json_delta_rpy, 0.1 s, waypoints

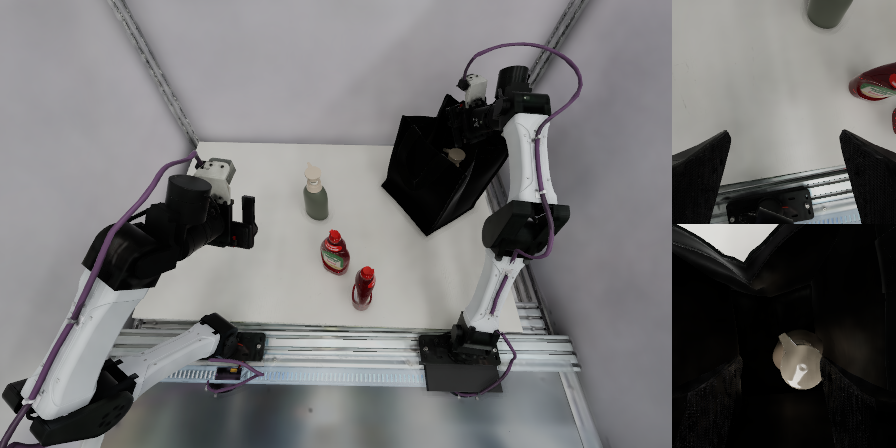R 517 -309 272, 63 34 -70, 45 -89 -2, 66. L 199 235 323, 76 -13 -63, -18 -98 -1, 86. Camera -119 11 855, 51 1 -86, 2 -100 0

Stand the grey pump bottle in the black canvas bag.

{"right": {"position": {"x": -20.7, "y": 3.2, "z": 96.8}, "rotation": {"roll": 4.1, "pitch": -9.8, "yaw": -16.4}, "grip": 0.77}, "left": {"position": {"x": -0.5, "y": 0.2, "z": 0.7}, "rotation": {"roll": -0.2, "pitch": -0.1, "yaw": 0.2}}}
